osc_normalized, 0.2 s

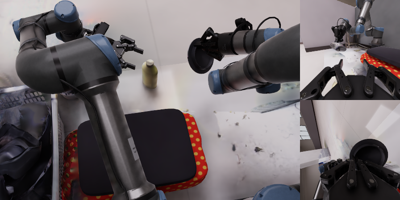R 616 -195 282, 55 57 -61, -45 -42 -79, 6. L 618 27 242, -51 -86 -9, -86 51 -1, 70. Camera -125 100 1213, 50 -8 -86, -16 -99 0

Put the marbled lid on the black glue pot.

[-0.155, 0.211, 0.319, 0.186, -0.173, 0.123, 0.99, 0.000, 0.000, 0.000, 0.000, 0.000, 0.000, -0.61]
